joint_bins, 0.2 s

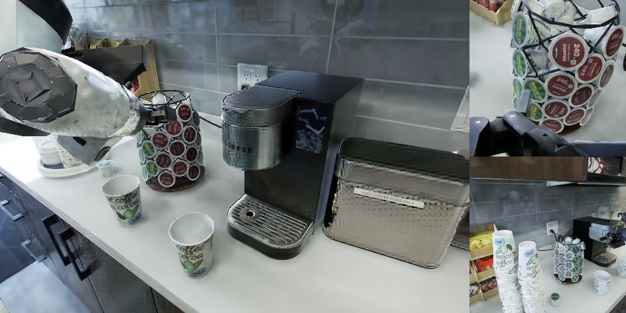R joints 14 -34 -37 -150 61 140 69, 495 -72 267, 70 56 -45, 65 -76 6, 88. Camera 175 -558 474, 70 53 -48, 59 -80 -2

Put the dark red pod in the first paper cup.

132 127 128 126 140 133 124 254
